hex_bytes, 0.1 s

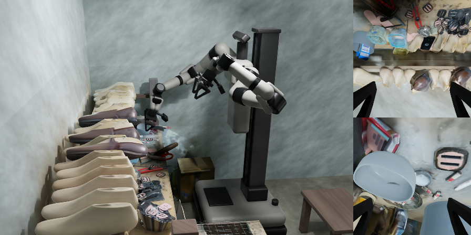R -188 774 1980, -37 89 25, 10 31 -95, 89. L 91 452 1574, -57 82 -2, 7 2 -100, 89. Camera 859, 0 34 94, 100 0 0

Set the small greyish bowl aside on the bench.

8008008008008008000B6800800800800800800023
